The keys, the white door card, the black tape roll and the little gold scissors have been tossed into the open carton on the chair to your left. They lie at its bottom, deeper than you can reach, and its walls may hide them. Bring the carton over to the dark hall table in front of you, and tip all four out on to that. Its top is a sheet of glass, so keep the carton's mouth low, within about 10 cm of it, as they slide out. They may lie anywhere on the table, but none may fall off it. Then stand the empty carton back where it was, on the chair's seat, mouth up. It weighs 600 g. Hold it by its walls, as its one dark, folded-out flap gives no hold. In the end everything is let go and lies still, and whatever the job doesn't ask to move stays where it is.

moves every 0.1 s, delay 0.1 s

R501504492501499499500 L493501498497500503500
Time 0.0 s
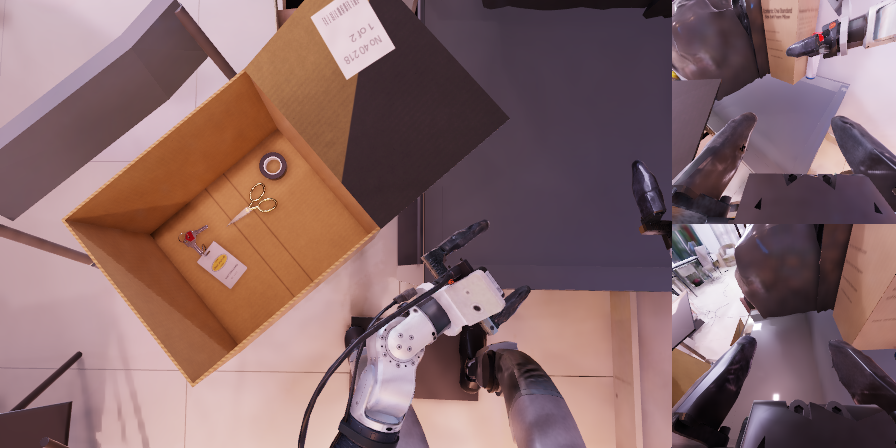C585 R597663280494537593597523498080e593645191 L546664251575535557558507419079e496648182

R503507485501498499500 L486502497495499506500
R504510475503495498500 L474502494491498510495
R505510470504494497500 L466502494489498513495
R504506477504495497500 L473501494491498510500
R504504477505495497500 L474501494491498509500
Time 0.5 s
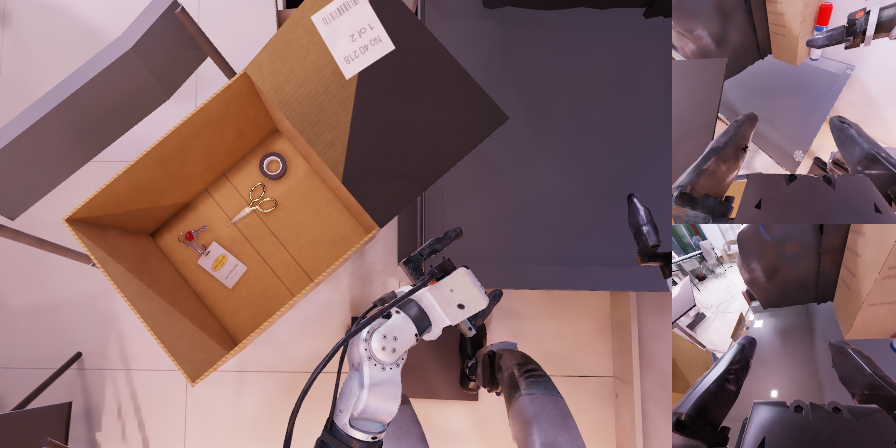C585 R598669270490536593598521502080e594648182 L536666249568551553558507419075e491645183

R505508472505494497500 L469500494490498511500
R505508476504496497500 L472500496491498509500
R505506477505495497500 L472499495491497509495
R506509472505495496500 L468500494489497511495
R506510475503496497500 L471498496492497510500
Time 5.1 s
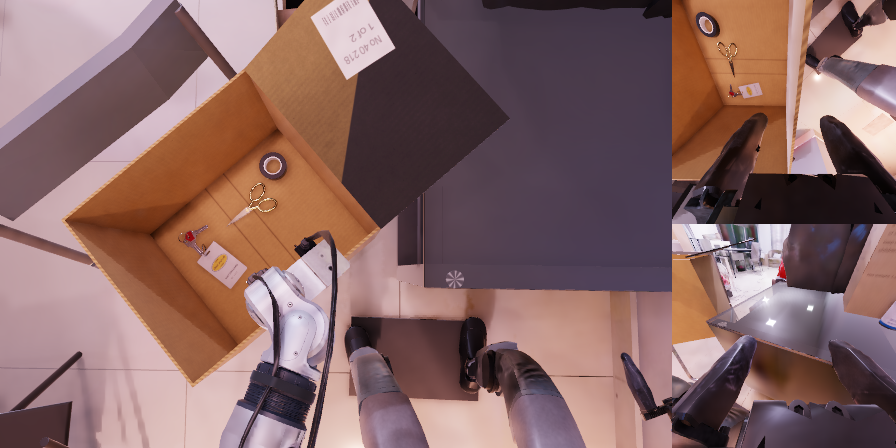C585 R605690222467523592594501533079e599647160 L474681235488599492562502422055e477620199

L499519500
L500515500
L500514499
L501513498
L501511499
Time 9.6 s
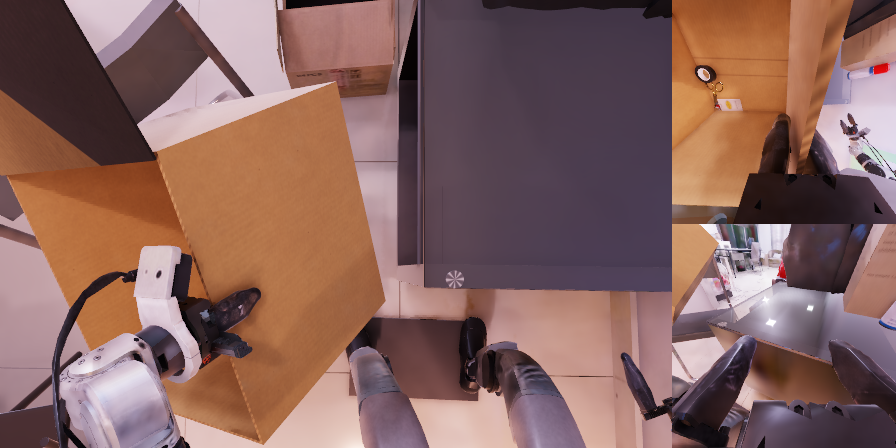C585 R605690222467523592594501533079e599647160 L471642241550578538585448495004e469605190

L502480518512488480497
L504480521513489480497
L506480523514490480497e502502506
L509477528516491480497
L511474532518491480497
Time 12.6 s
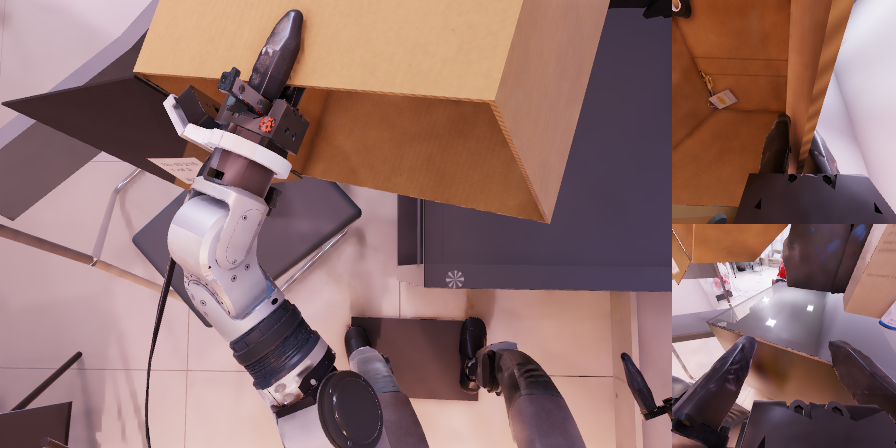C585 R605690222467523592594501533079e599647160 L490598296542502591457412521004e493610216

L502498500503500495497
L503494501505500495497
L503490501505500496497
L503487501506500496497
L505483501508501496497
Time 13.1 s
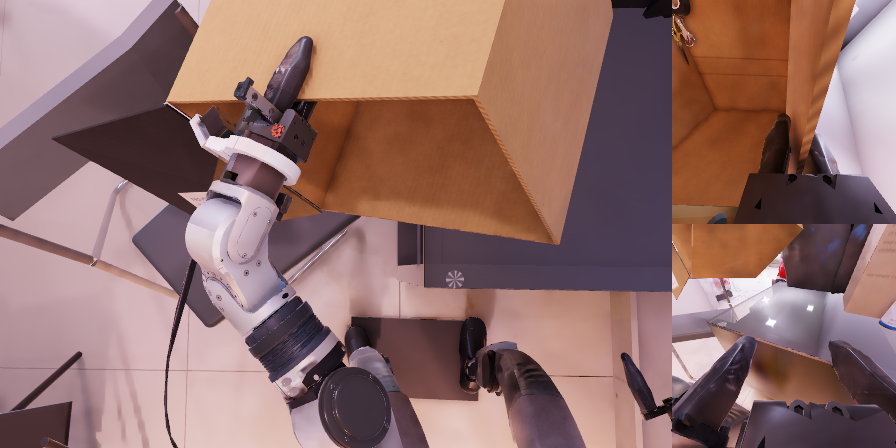C585 R605690222467523592594501533079e599647160 L491610296543510590453418532004e494613216

L505480501509501497497
L504478501510501497497
L503476500511500498497
L504475500511500498497e505495503
L503475500511500498497
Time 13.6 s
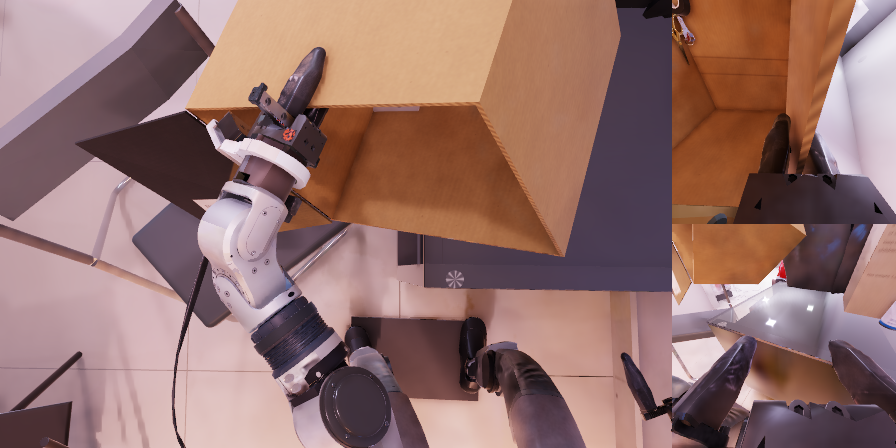C585 R605690222467523592594501533079e599647160 L494615296546512588452420536004e495615216

L502475501510500498497
L501472501511500499497
L501470502511499498497
L499469502511499499497
L498469501511498498497
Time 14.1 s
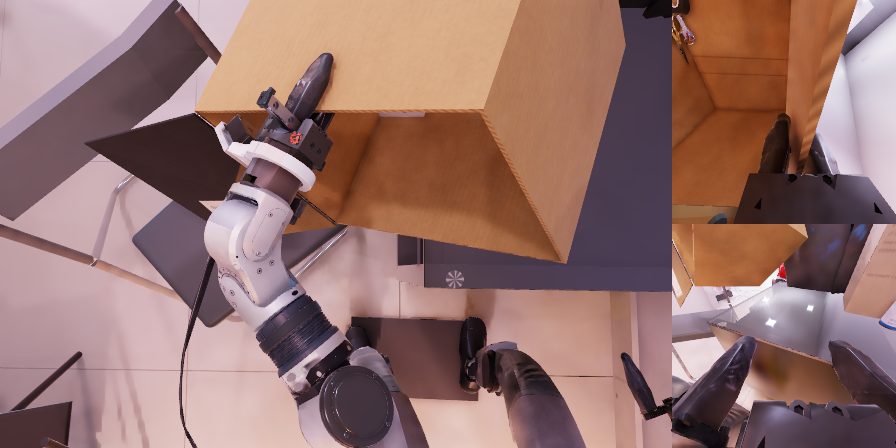C585 R605690222467523592594501533079e599647160 L495617296547512587452421537004e496615216

L499469501511499499497
L499469501511499499497
L499472501510499498497
L500480501507499498497
L501490500503500500497
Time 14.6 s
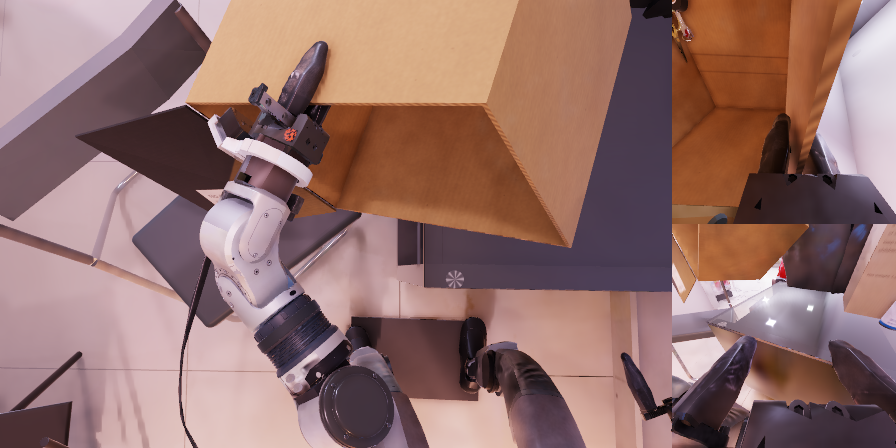C585 R605690222467523592594501533079e599647160 L494610296546505589450419530004e496614217

L501500500
L501502500
hold
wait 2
L499496500502499505497
L497491499504499510497
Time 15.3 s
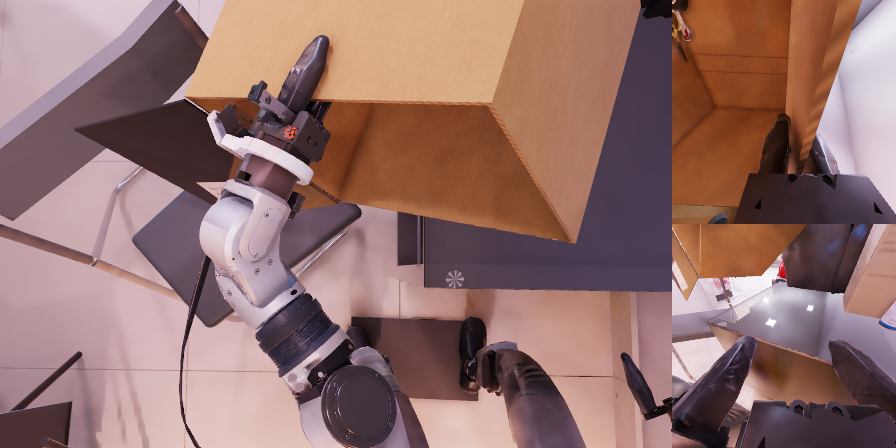C585 R605690222467523592594501533079e599647160 L494609296546503589451418529004e496614217

L495483498506498517497
L492477497508497520497
L493474497510497521497
L493474496510497522497
L493478497508498519497
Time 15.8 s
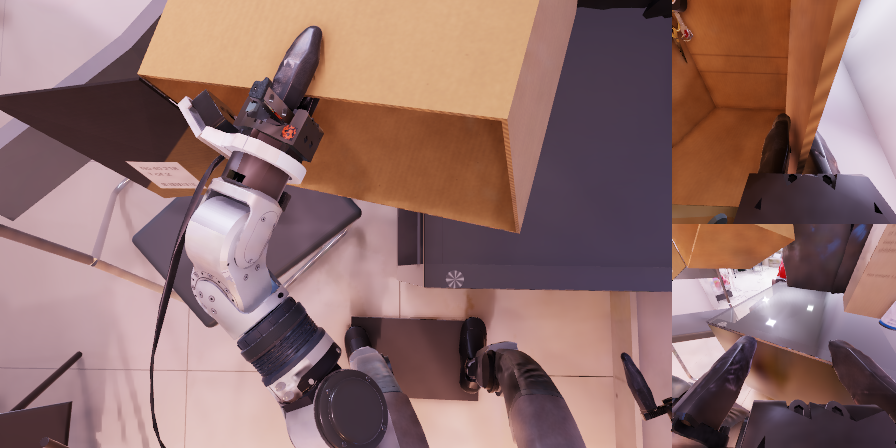C585 R605690222467523592594501533079e599647160 L492603295543507590473406520004e493610216

L495482498507498516497
L491475486498502513497
L488466473491505511497
L495488491498501502497
L505518517508496492497
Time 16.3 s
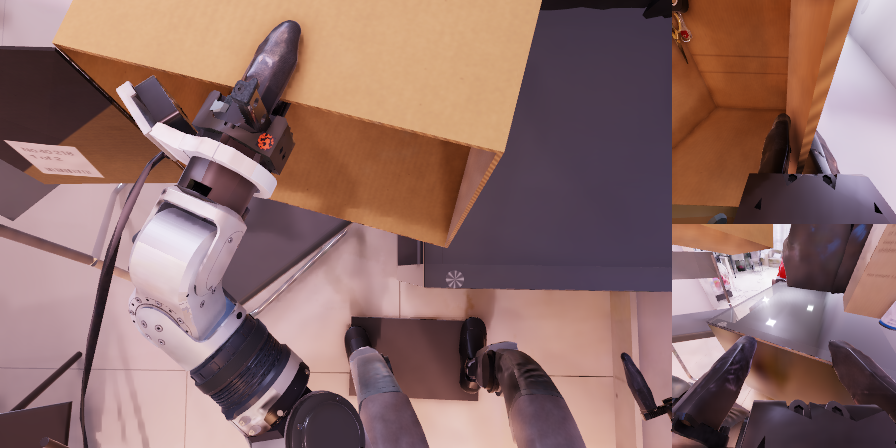C585 R605690222467523592594501534079e599647160 L488591290543516589498402519005e489601214

L504508508503499495496
L490479483494503504497
L488486492500498501497
L499515516509494492497
L510528522507495486500
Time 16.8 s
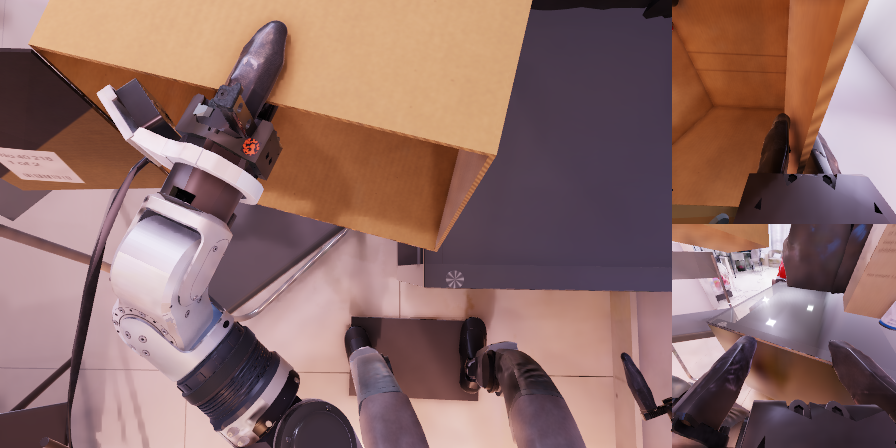C585 R605690222467523592594501534079e599647160 L488592291543514589496402517005e488601214

L507519512501498485500
L498510504498498482500
L491510502496497478497
L495514502495498476497
L501518503493500476497
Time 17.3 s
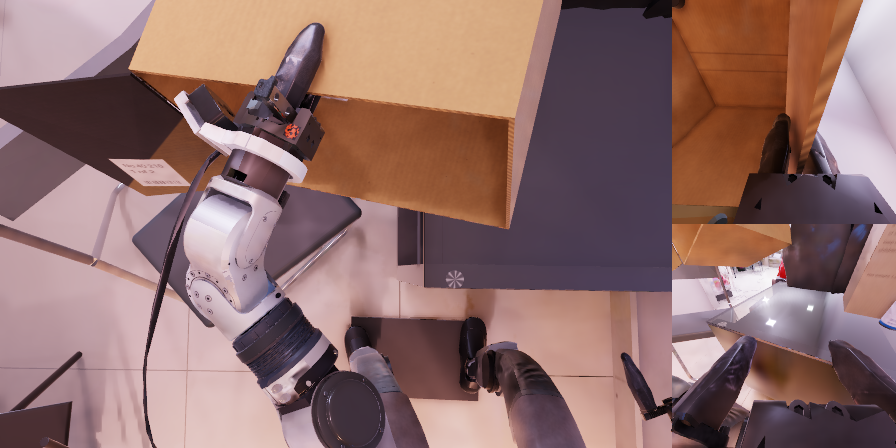C585 R605690222467523592594501534079e599647160 L493603296545507589473406521004e493610216

L500516502494500479497
L497513502495500482497
L495506501498499489497
L497503500499499494497
L498501500500499497497
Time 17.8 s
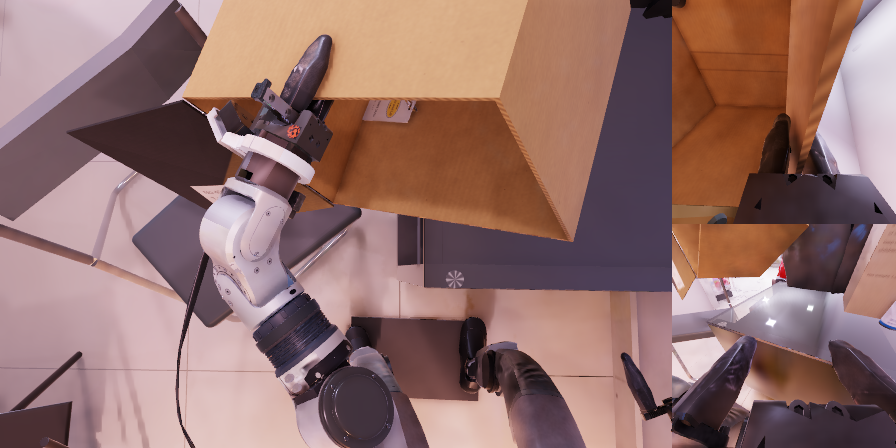C585 R605690222467523592594501534079e599647160 L495609296547504588453417529004e495613217

L497500500
L497501500
L497501500
hold
hold
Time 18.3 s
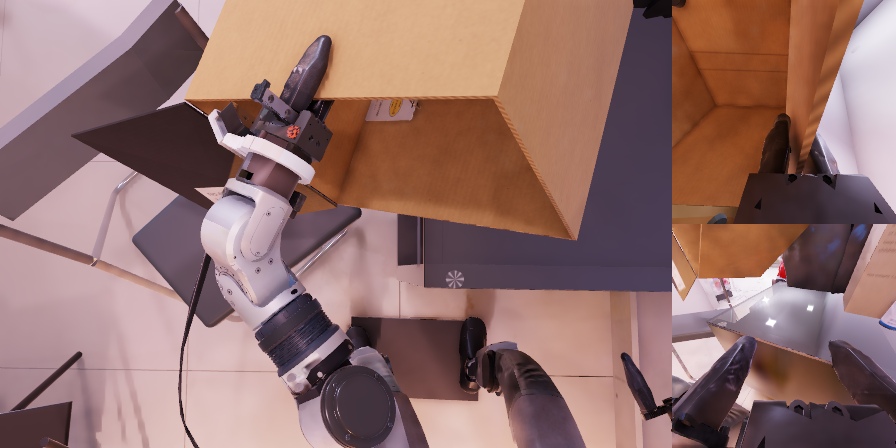C585 R605690222467523592594501534079e599647160 L495609296547504588451418530004e496614217

hold
hold
hold
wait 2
L499495499502500505497
L497490498504499510497
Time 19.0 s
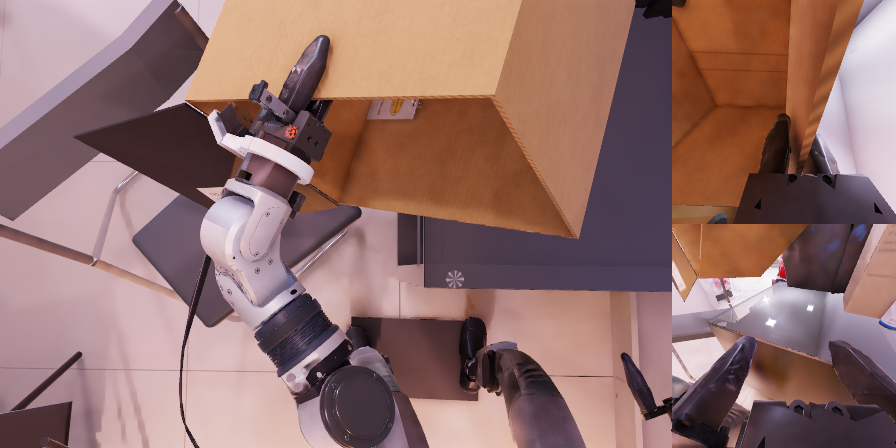C585 R605690222467523592594501534079e599647160 L494609296546503589450418529004e495613217

L496483497506498517497
L496478497507498522497
L495475497508498524497
L495474497509498524497
L499479498508499521497
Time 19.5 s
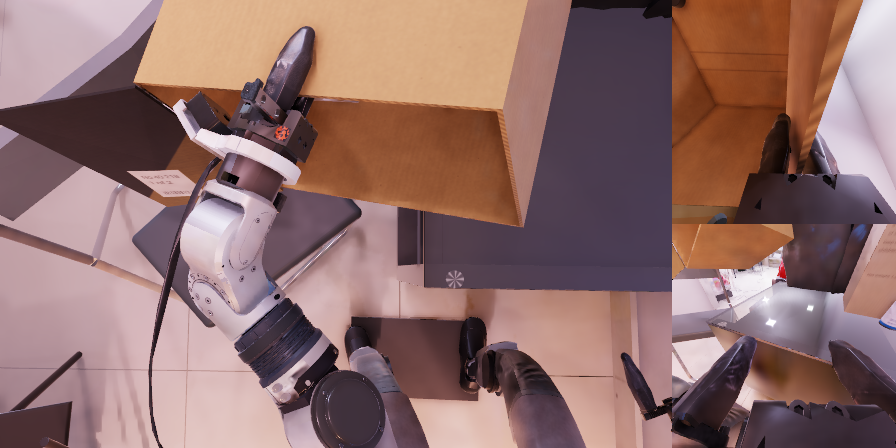C585 R605690222467523592594501534079e599647160 L491602295542506590471406519004e493610216

L502484498506500518497
L493472480495503516497
L483455462486506514497
L493484487497501505497
L509525523511495493497e508525505
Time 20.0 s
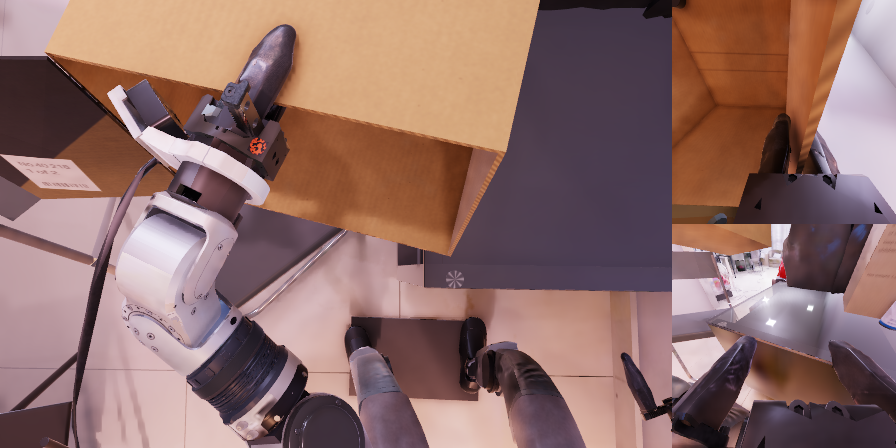C585 R605690222467523592594501534079e599647160 L487589288543517589497402520005e489600214

L508517511502499497495
L490474476489504506495
L490480489499500503500
L504521522512494494495
L517542531508496489493
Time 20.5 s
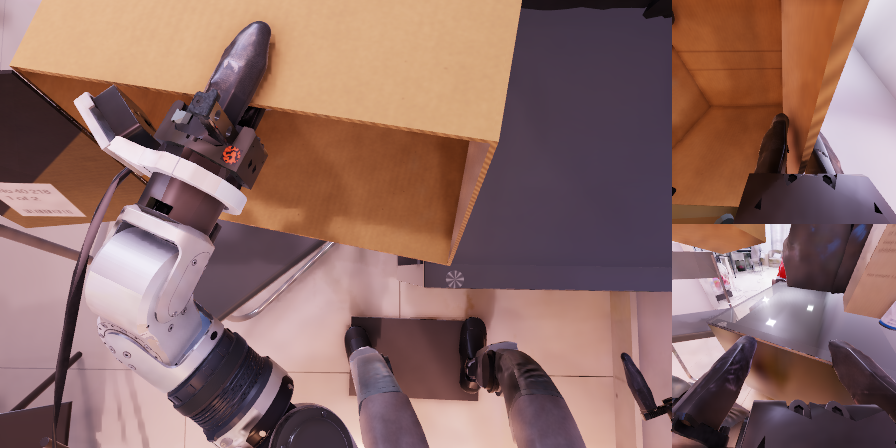C585 R605690222467523592594501534079e599647160 L486589289543513589493402517008e487599213

L512526516501498488494
L504511505497499484500
L499511502496499481500
L496513502494499479500
L500517503494500479496
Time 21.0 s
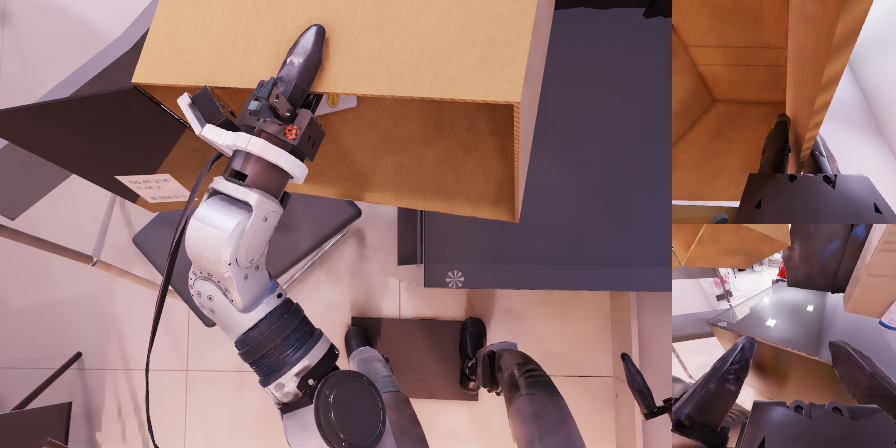C585 R605690222467523592594501534079e599647160 L493603296545506589471407521005e493611216

L504516503494501481497
L505515503494502483497
L503508501496501490497
L500503500499500496497
hold
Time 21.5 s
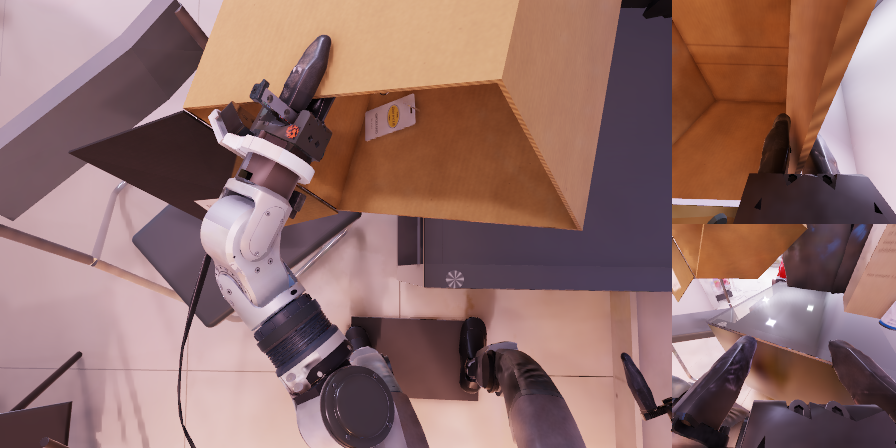C585 R605690222467523592594501534079e599647160 L495609296547503588450418529004e495614217

L498499500
hold
hold
L503501500
L503501500
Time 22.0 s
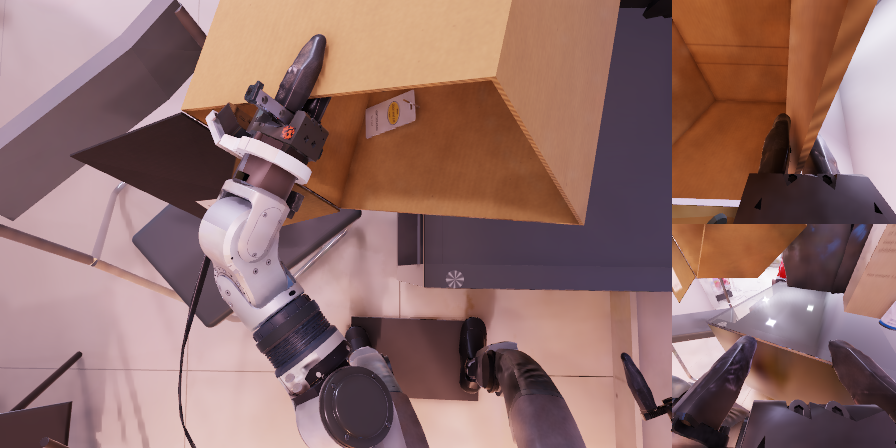C585 R605690222467523592594501534079e599647160 L494609296546502589449419528004e495614217

L502501500
hold
hold
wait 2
L507505499501502500497
L514511497503504500497
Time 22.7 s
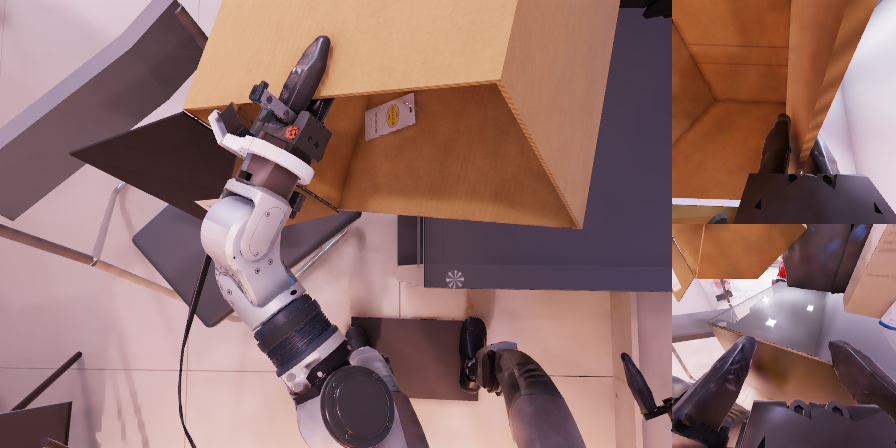C585 R605690222467523592594501534079e599647160 L495609296547503588450418529004e496615217

L525516494506508498497
L532516491509510496497
L526507492509508495497
L527504490510508494497
L528506488511508493497
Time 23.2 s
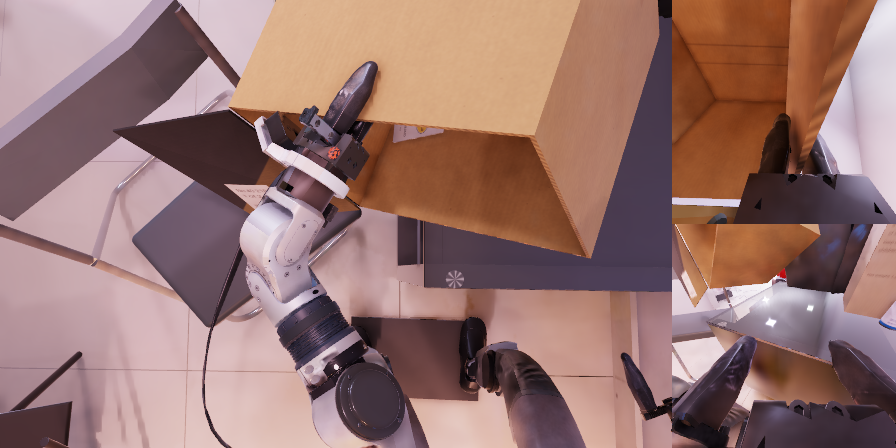C585 R605690222467523592594501534079e599647160 L506617293557497582453417529004e499621216

L523506489509506494497
L528506487508508494497
L532506485509509494497
L525504486509507494497
L527503486508507493497
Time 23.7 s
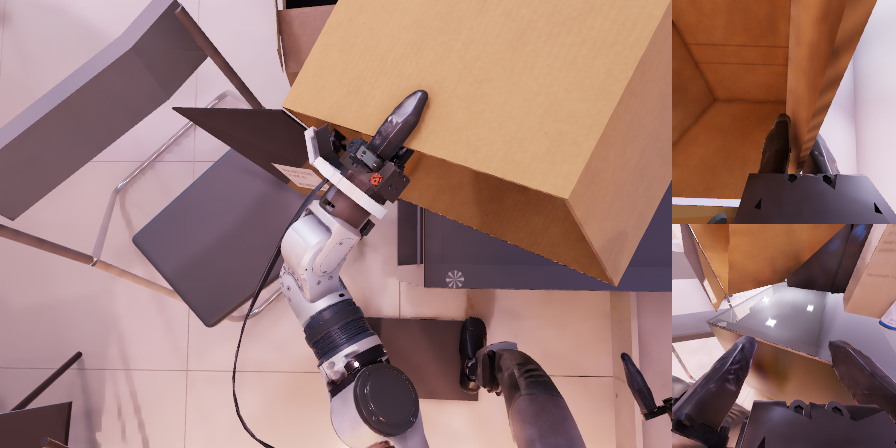C585 R605690222467523592594501534079e599647160 L518621287565484574450417525004e502626214

L533504485507509493497
L530506486505508494497
L530504487505508495497
L528502489504507495497
L526500489504507495497
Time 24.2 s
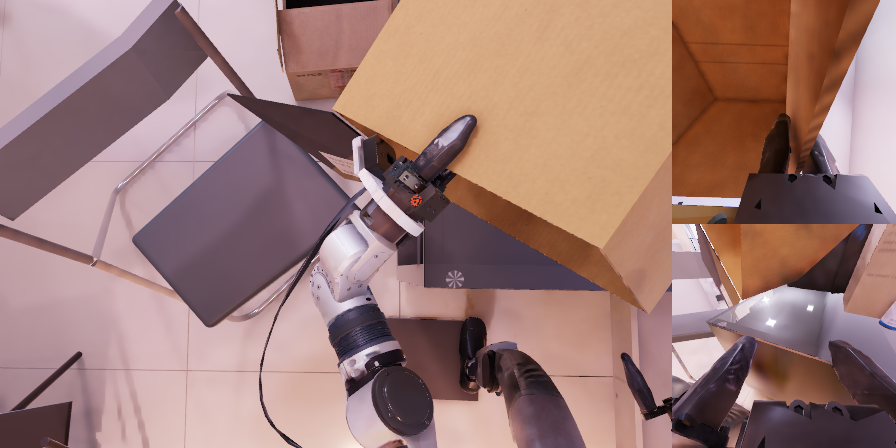C585 R605690222467523592594501534079e599647160 L530622282571473565447419524004e506630213

L522500490503506495497
L519502491502505496497
L516502493501504496497
L514501493501503496497
L511501494502503496497
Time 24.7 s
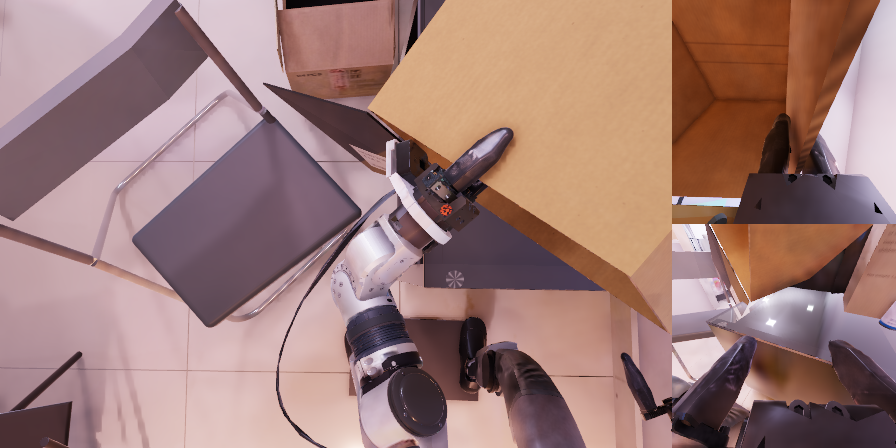C585 R605690222467523592594501534079e599647160 L538623279574469559446419525004e509631212

L509500494502502496497e503502499
L509501495501503496497
L511501494500503496497
L511501494500503496497
L508499495501502496497
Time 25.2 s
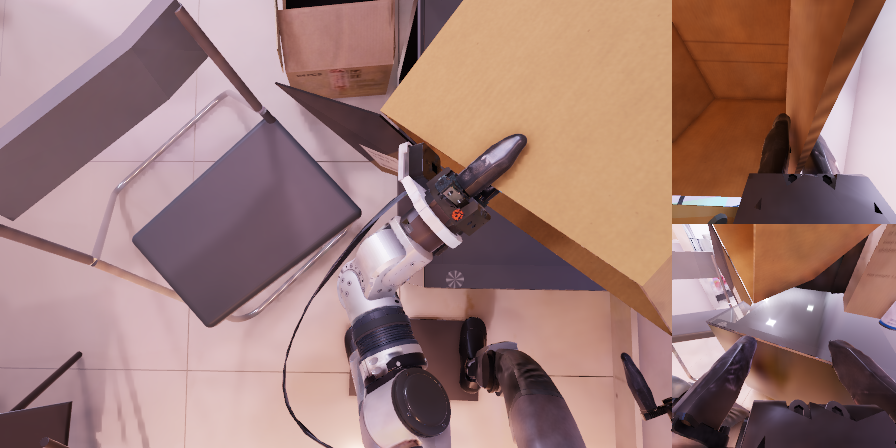C585 R605690222467523592594501534079e599647160 L542623277576468557446420526004e510631212

L502497497501501495497
L500498498501500496497
L502500498500501497497
L505502497500502498497
L505501497499502497497
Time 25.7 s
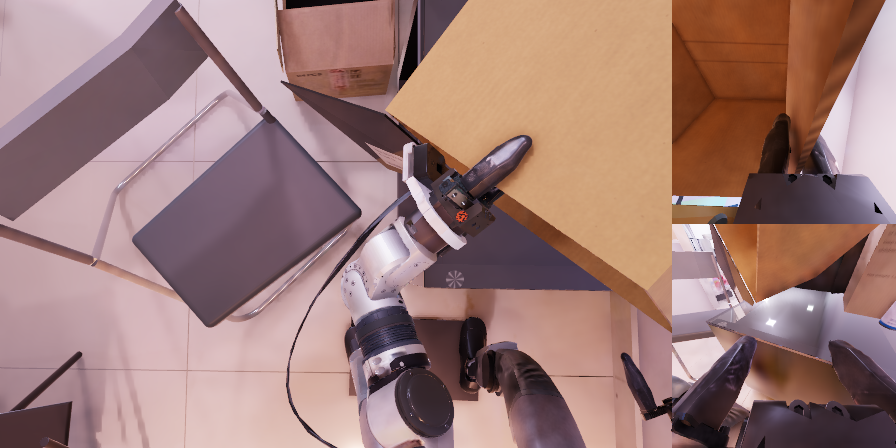C585 R605690222467523592594501534079e599647160 L542623277575466556445420525005e511631212

L503500497500501497497
hold
L496498500
L497498501
hold
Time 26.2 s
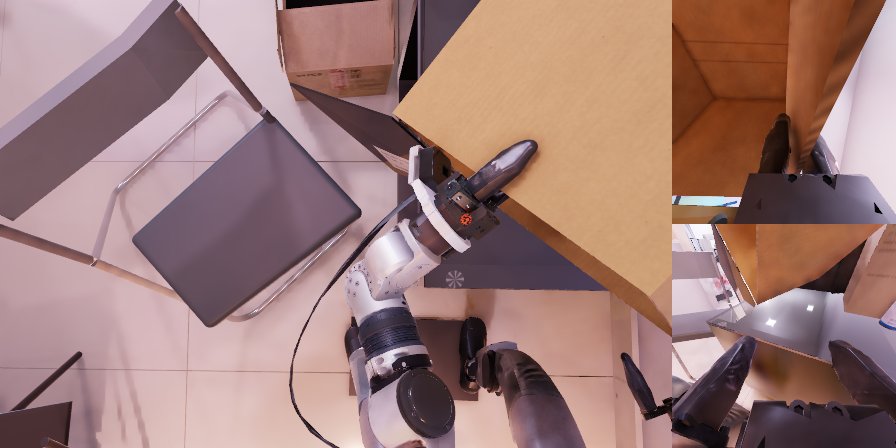C585 R605690222467523592594501534079e599647160 L543623276575464556444421525005e511632212

L502502500
L503502499
L502502500
hold
hold
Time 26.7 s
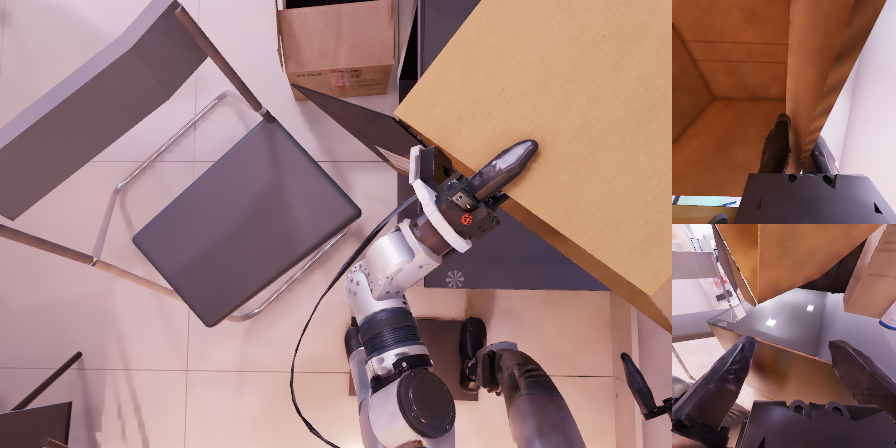C585 R605690222467523592594501534079e599647160 L543623276575464555444422526005e511632212

hold
hold
hold
hold
hold
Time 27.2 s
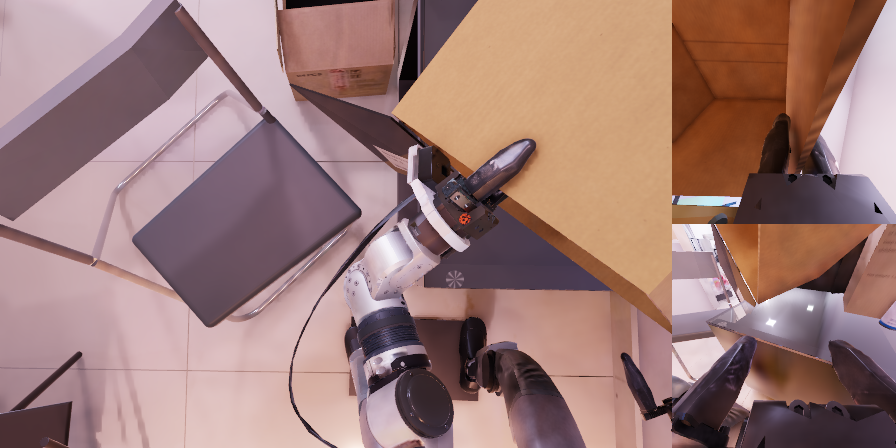C585 R605690222467523592594501534079e599647160 L543623276575464556443422525005e510631212

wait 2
L498498502501499502497
L497496505501498504497
L500494505503499509497
L503492504505500513497
L500496502506500515497
L496501501505499516497
L486507504503495515497
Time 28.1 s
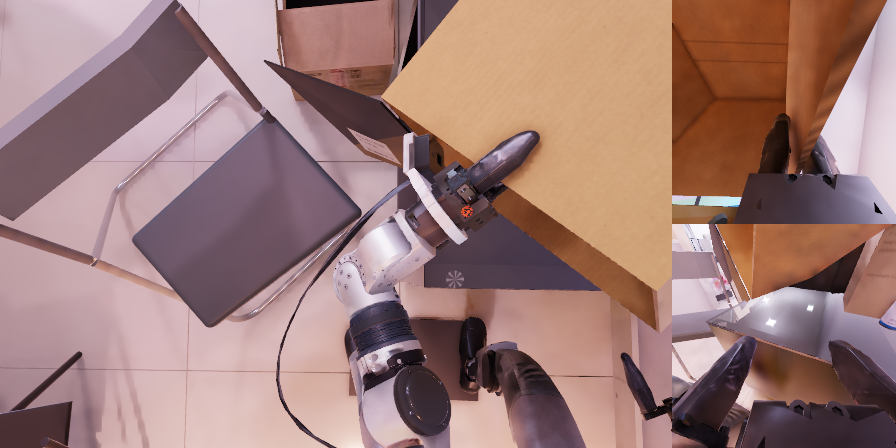C585 R605690222467523592594501534079e599647160 L543622277579473554456413521005e509629213

L478508507502491513497
L475509509502489512497
L476510510502489513497
L484509509503491514497
L492508508504492515497
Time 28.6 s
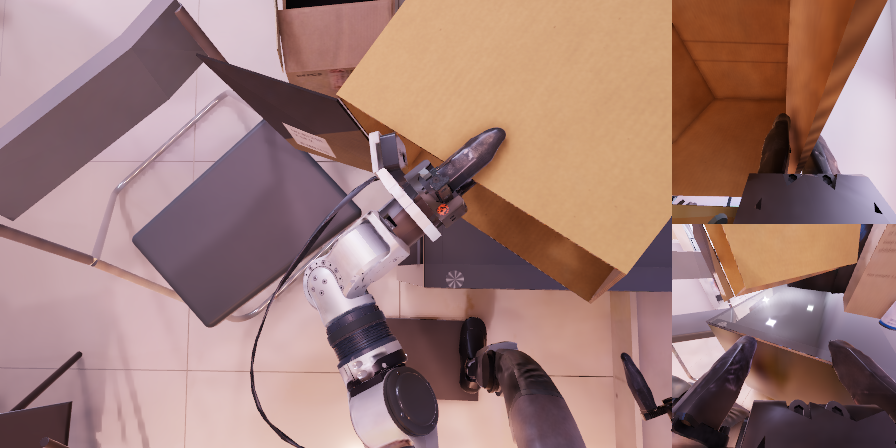C585 R605690222467523592594501534079e599647160 L535626280578487561473405514005e507630213

L498508507505493515497
L500509508505494515497
L502512508505493516497
L504515507505493516497
L503521504506492513497e504516488
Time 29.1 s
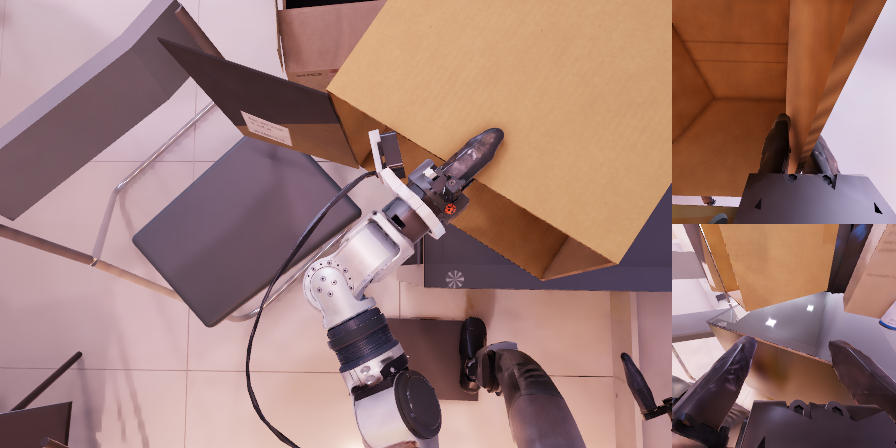C585 R605690222467523592594501534079e599647160 L537633281576499564493401507005e508632211

L502524502506491511497e503518485
L499516502505492506497
L496511503503493505497
L493508504500494504497
L492508505499494504497
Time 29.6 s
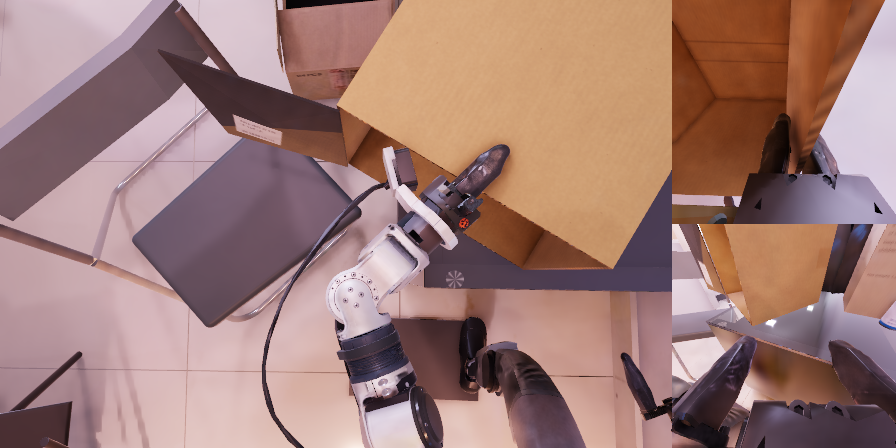C585 R605690222467523592594501534079e599647160 L540640279574502567501400501004e509637207

L492507506498495504540
L492506506498495504540
L492511505497495505540
L492518504495495507521
L492520503494496507508
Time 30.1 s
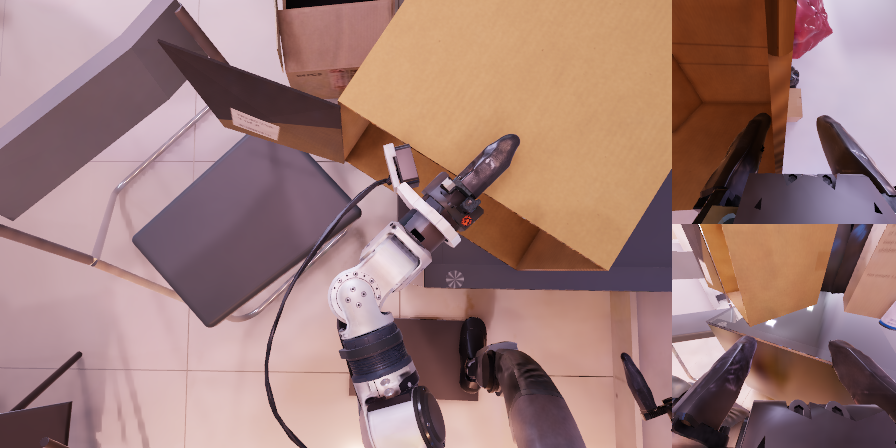C585 R605690222467523592594501534079e599647160 L540637280573497569499400497051e510637207

L494518502494497506500
L497512500496498504500
L498507500498499502500
L499502500
L489501489
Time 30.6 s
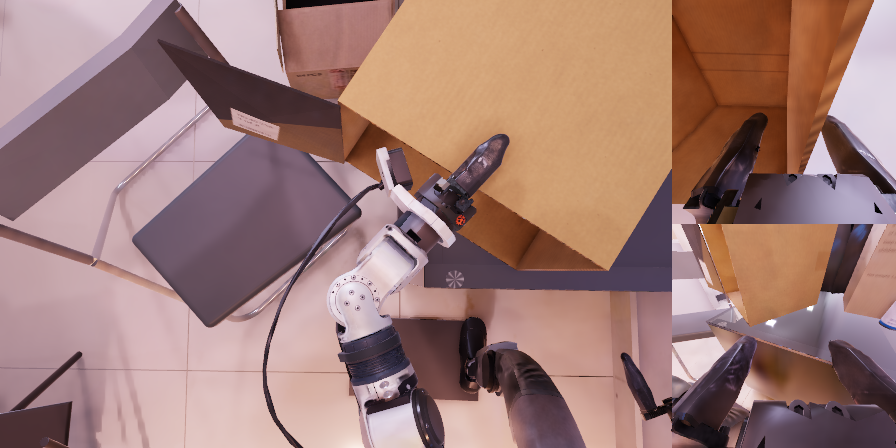C585 R605690222467523592594501534079e599647160 L538641281570504571504400501055e510638206

L483501480
L479496476
L486493483
L489493486
L489495487
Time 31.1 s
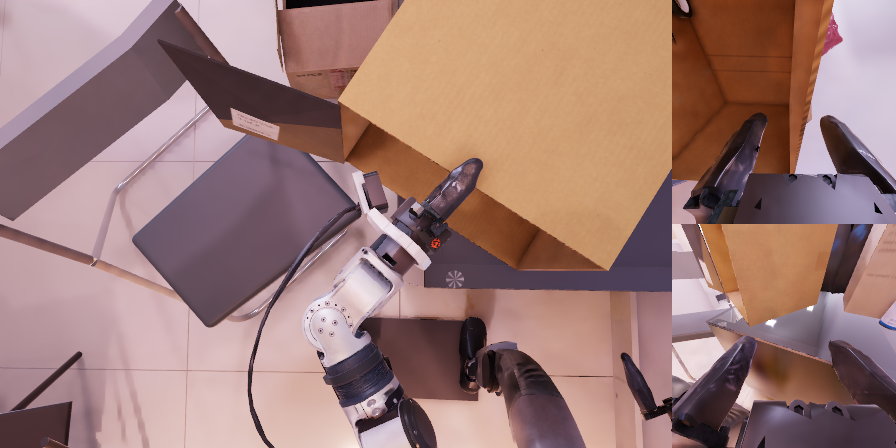C585 R605690222467523592594501534079e599647160 L532642274570506571506400503055e508641202

L490497487
L491497489
L493497491
L493497492e492504491
L493498493e491504491
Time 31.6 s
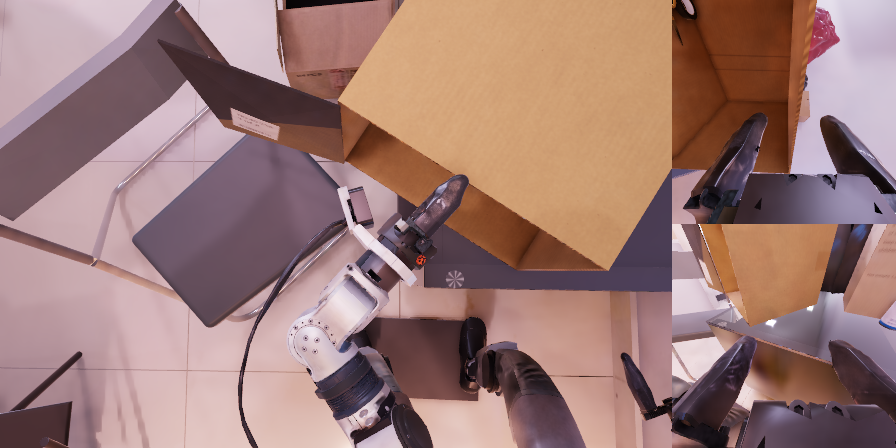C585 R605690222467523592594501534079e599647160 L527642270570505571505400502055e507643200

L496498493
L497496494
L497497495
L498498497
L498499498
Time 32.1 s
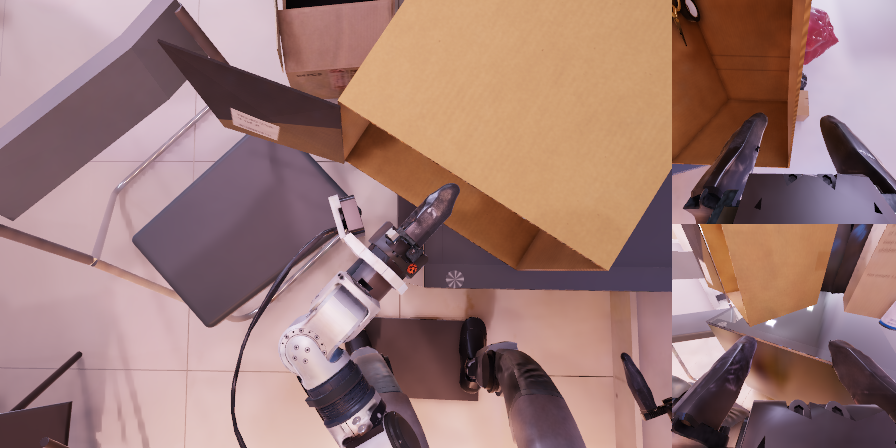C585 R605690222467523592594501534079e599647160 L526641268570505571505400502055e505644198

L498499499
L498499499
L499499498
L499499499
hold
hold
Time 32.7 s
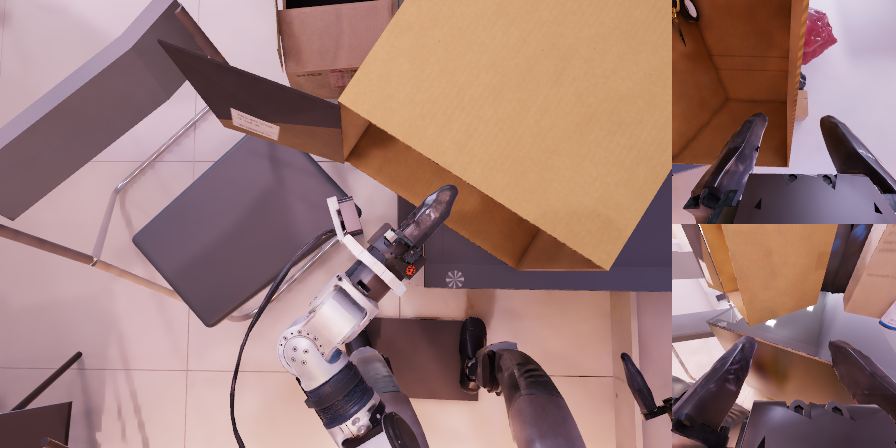C585 R605690222467523592594501534079e599647160 L525641268570504571504400502055e505644197

hold
L499500500e500501499
L498501502500497501500e500501498
L496502505500495503500e499503495
L494501508500492505500e498504493
L494499509501491506500e496504492
L495497509501490505500e496505490
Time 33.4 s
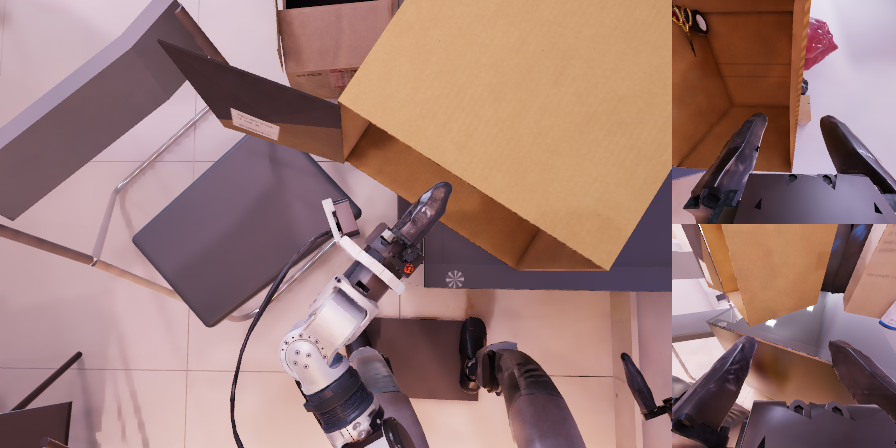C585 R605690222467523592594501534079e599647160 L523642269565507575508400502055e504645195

L497496508502490505500e496505488
L500494506503490504500e496505487
L503493504503490503500e496505486
L507491501503491500500e496505485
L510491498503492498500e496504485
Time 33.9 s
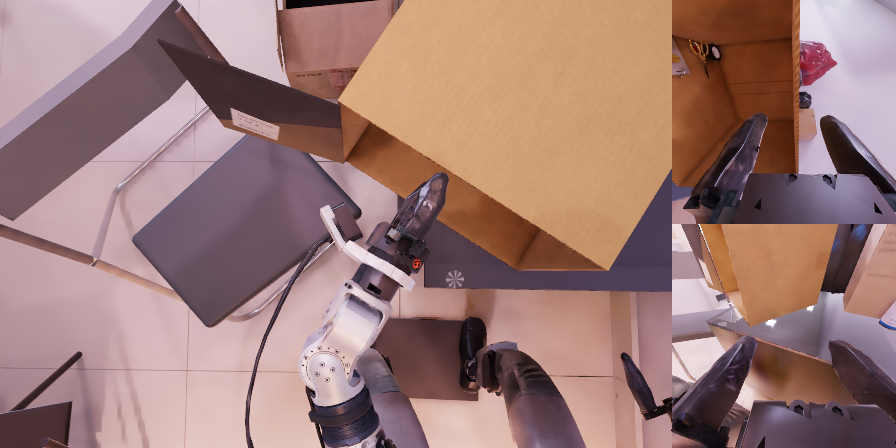C585 R605690222467523592594501534079e599647160 L522642272553509585514401502055e502647189

L512493495502493497500e496504485
L513494493501494496500e497503486
L513495492500495494500e497503487
L511497491499496494500e498502488
L509499491499496495500e498502489
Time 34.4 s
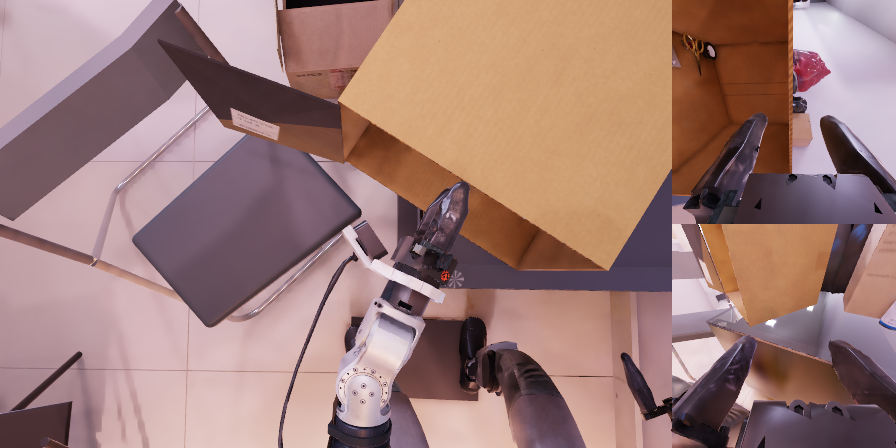C585 R605690222467523592594501534079e599647160 L527640269546506589508400502055e500649183

L507500493499497496500e499501491
L504499495500497497500e499501495
L501499498e500501497
L498499499
L498499500
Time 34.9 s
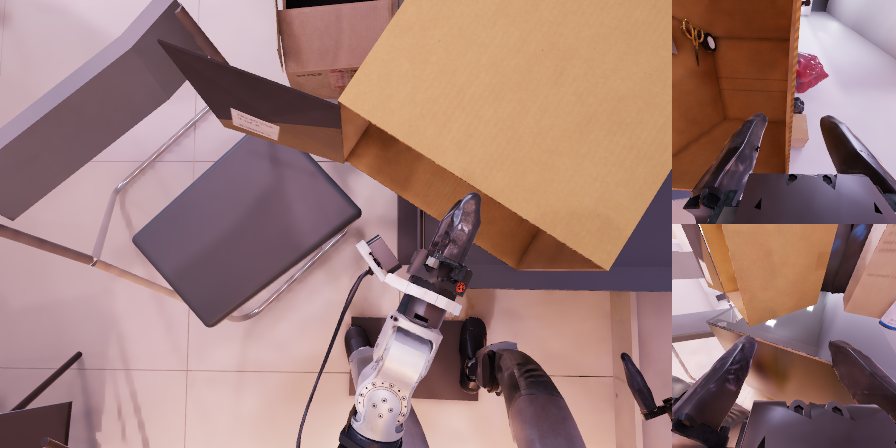C585 R605690222467523592594501534079e599647160 L530640266543505590503400504055e499649180

L498499500
L498499500
L498499500
hold
hold
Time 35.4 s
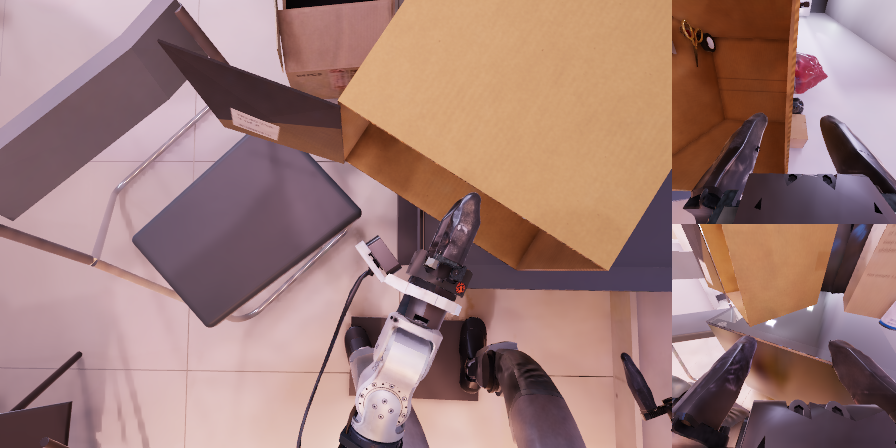C585 R605690222467523592594501534079e599647160 L530640266543505590503400504055e499649181

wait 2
L503500511499500500492
L508500521499500500492
L511503528499500501486
L511507526499500501490e519497523
L510506522499500501494e521497519
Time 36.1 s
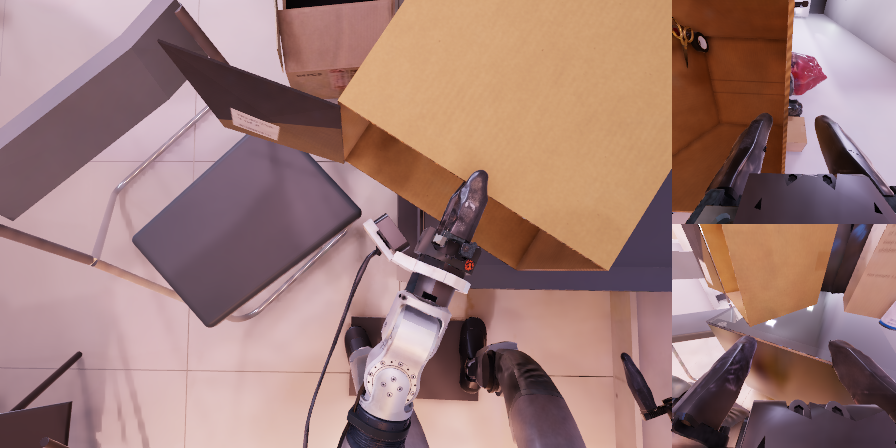C585 R605690222467523592594501534079e599647160 L533639273542504591502400503042e502648187

L508505518
L503503512
L505502510500501501490
L506500509500501500490
L507499509500501500495e512497509
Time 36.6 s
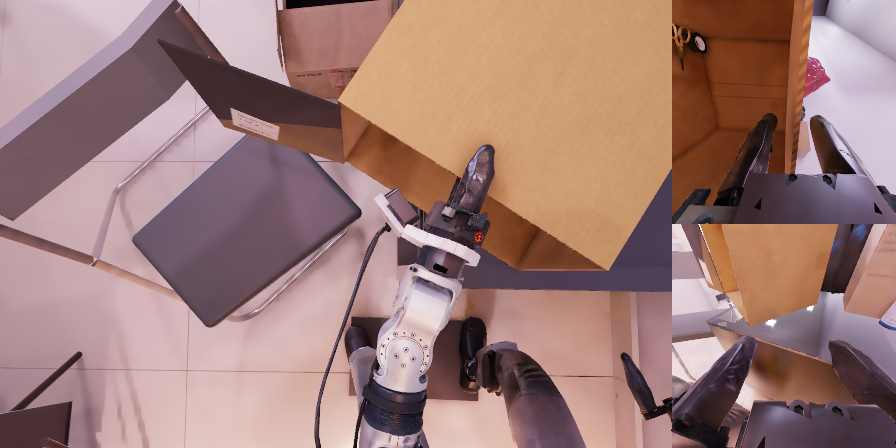C585 R605690222467523592594501534079e599647160 L535640280542505591503400505031e507647192

L506499508e514497508
L505500508
L504500509
L506499507
L506498504501502500472
